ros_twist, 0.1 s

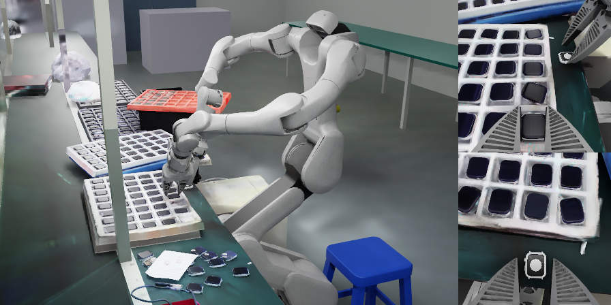R 446 -207 38, 30 2 -95, 10 -100 1, 52. L 543 -41 71, 0 -58 -81, -100 1 -1, 38. Camera 950 1690 861, -32 -88 -34, -94 34 0

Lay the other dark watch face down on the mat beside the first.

right_twist: {linear: {x: 0.000, y: -0.002, z: 0.022}, angular: {x: 0.00, y: 0.00, z: 0.00}}
right_gripper: {position: 0.054}
left_twist: {linear: {x: 0.000, y: 0.000, z: -0.007}, angular: {x: 0.00, y: 0.00, z: 0.00}}
left_gripper: {position: 0.039}
